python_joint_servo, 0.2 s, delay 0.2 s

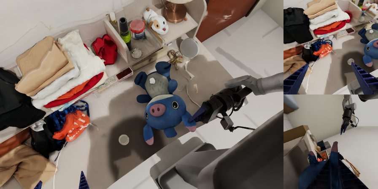R joints -23 -43 72 -73 1 -71 -139, 178 -3 146, -5 97 24, 29 -22 93, 16. L joints 66 50 70 -129 126 52 137, 242 426 344, 76 -28 -58, -36 -93 -2, 103. Camera 172 228 854, 27 -18 -94, -55 -83 0
right.servo_j([-0.402, -0.751, 1.257, -1.267, 0.020, -1.243, -2.420])
right.gripper.move(0.016)
left.servo_j([1.153, 0.867, 1.228, -2.259, 2.191, 0.907, 2.387])
left.gripper.move(0.103)

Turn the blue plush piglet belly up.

right.servo_j([-0.375, -0.711, 1.187, -1.208, 0.101, -1.285, -2.395])
right.gripper.move(0.000)
